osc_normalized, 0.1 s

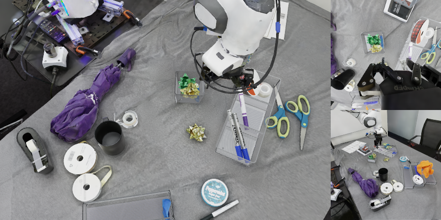R 662 12 141, -4 -1 -100, 85 52 -4, 77. Camera 832 -431 847, -31 34 -89, 75 66 0

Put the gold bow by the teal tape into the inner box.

[0.017, -0.089, -0.005, 0.008, -0.012, 0.038, -0.74]
